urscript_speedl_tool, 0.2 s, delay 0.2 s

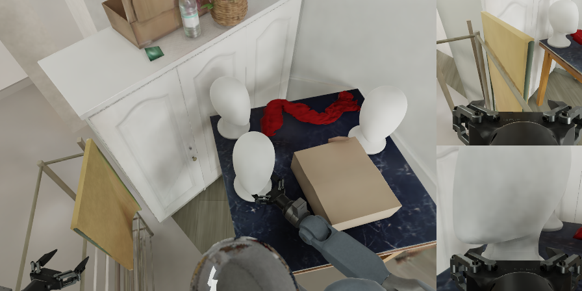R 82 1051 559, -59 19 78, 80 0 60, 103. L -496 842 227, 16 57 81, 98 2 -21, 103. Camera 1117, -6 82 58, 100 8 0

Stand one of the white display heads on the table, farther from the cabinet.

speedl(in_tool([0.001, 0.001, 0.030, 0.00, 0.00, 0.00]), a=5) # right
rq_move(0) # right
speedl(in_tool([0.000, 0.000, 0.000, 0.00, 0.00, 0.00]), a=5) # left
rq_move(0) # left
